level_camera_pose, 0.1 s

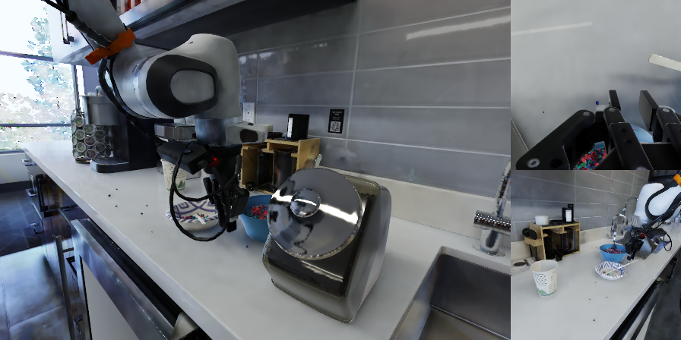R -51 226 499, 8 99 8, -62 -1 79, 26. Camera 280, 1 22 98, 100 -3 0
R487557375508599508438499579026

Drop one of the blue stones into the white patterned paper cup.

R492559373516597517429499570027
